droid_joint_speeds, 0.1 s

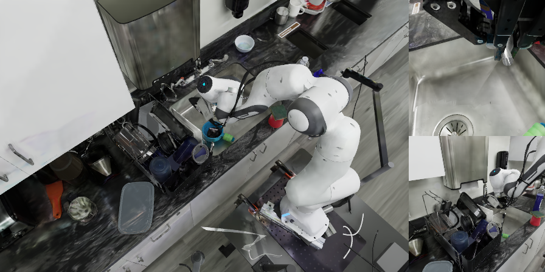R joints -29 19 28 -123 -51 129 142, 561 -108 291, 2 -47 -88, -95 28 -17, 10. Camera 49 510 1491, 34 -31 -89, -67 -74 0

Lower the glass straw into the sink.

[0.06, 0.24, -0.12, 0.20, -0.08, -0.05, -0.02, 1.00]
